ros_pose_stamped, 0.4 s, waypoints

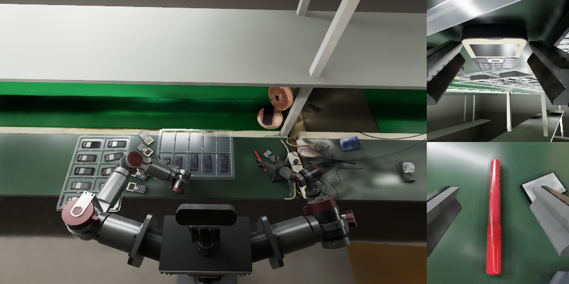R 460 -311 51, 65 27 -72, 39 -92 1, 61. L 434 365 16, 39 72 -58, -88 48 1, 57. Camera -163 -8 1319, 50 -1 -87, 1 -100 2
right_pose: {position: {x: 0.4605, y: -0.3112, z: 0.0508}, orientation: {x: -0.908, y: -0.184, z: -0.370, w: 0.072}}
right_gripper: {position: 0.0612}
left_pose: {position: {x: 0.4337, y: 0.3649, z: 0.0164}, orientation: {x: -0.450, y: 0.765, z: 0.236, w: 0.396}}
left_gripper: {position: 0.0567}

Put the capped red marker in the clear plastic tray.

right_pose: {position: {x: 0.4603, y: -0.3110, z: 0.0504}, orientation: {x: -0.908, y: -0.184, z: -0.370, w: 0.071}}
right_gripper: {position: 0.0625}
left_pose: {position: {x: 0.4344, y: 0.3647, z: 0.0414}, orientation: {x: -0.451, y: 0.765, z: 0.238, w: 0.394}}
left_gripper: {position: 0.0570}
